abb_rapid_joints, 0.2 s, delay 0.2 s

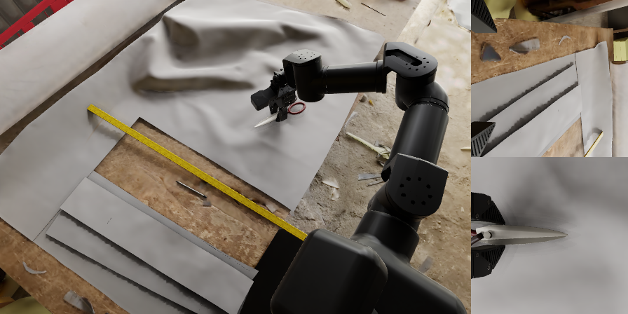R joints -86 -86 107 -102 -19 40 59, 376 -518 33, -1 0 -100, 90 -44 -1, 28. L joints 30 16 37 -150 15 64 -36, 370 335 127, 78 -23 -59, -26 -97 3, 108. Camera 190 51 1034, 21 -31 -93, -84 -55 0
T_ROB_R: MoveAbsJ [-86.2,-86.3,107.5,-101.9,-18.9,39.8,58.6], vmax, fine, tool0;
T_ROB_R: g_MoveTo 27.6;
T_ROB_L: MoveAbsJ [30.1,15.6,37.1,-149.7,15.2,63.6,-36.2], vmax, fine, tool0;
T_ROB_L: g_MoveTo 107.8;

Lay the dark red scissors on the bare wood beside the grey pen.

T_ROB_R: MoveAbsJ [-90.7,-86.0,101.8,-113.0,-34.7,64.0,48.0], vmax, fine, tool0;
T_ROB_R: g_MoveTo 0.0;
